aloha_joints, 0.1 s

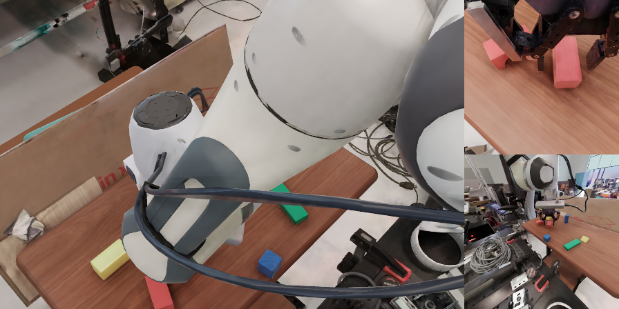R joints 18 35 -6 -122 8 158 -35, 549 115 20, 0 0 -100, 66 -75 0, 60. Camera 209 319 764, 46 -43 -78, -68 -73 0
[0.313, 0.613, -0.100, -2.134, 0.140, 2.758, -0.608, 0.68]

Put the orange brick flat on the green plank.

[0.313, 0.613, -0.100, -2.134, 0.140, 2.758, -0.609, 0.63]
